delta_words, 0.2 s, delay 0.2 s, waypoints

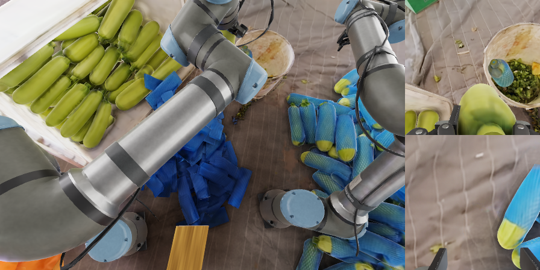R 706 720 666, 15 99 7, 91 -12 -40, 79. L 112 501 538, 24 81 54, 82 13 -56, 46. Camera 920, 7 94 33, 100 -7 0

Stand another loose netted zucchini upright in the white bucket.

R right 110 down 70 away 10 tipnear 8 cw 21 tipright 4 L right 100 up 20 tipnear 2 tipright 4 close 37
